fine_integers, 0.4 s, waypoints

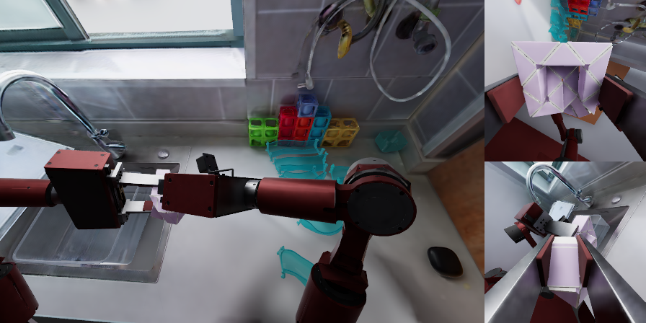R 498 -34 241, 21 91 -35, 40 -41 -82, 24. L 504 12 193, 14 -94 -30, 32 -24 92, 66. Camera 360 -178 542, 53 8 -84, 6 -100 -6
49806,-3400,24126,-19387,-2727,-4842,2368,50356,1170,19339,18324,4032,-922,6603

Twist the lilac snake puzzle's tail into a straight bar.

51390,-3969,22347,-21898,-560,-5044,0,51995,1212,17865,21511,5219,-699,5476
